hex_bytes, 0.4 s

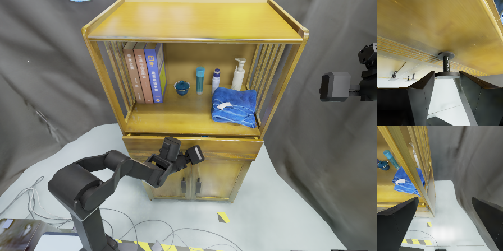R 385 271 378, 2 64 77, 100 1 -3, 86. L 5 632 421, 50 59 64, 77 -63 -3, 35. Camera 719, 0 72 69, 100 0 0

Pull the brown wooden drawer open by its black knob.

8008008008008008000005187F657B800800800FFF
